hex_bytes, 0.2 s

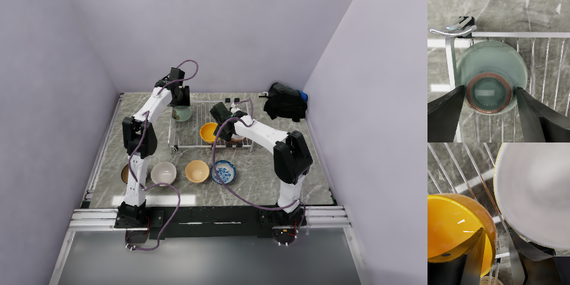R 53 762 493, 0 86 51, 91 21 -36, 30. L -166 743 673, -1 82 57, 100 0 2, 66. Camera 855, 2 86 51, 100 -2 0

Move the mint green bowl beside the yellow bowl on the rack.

8997C66CC8197E38355E98077FE7FE7F78068018A0
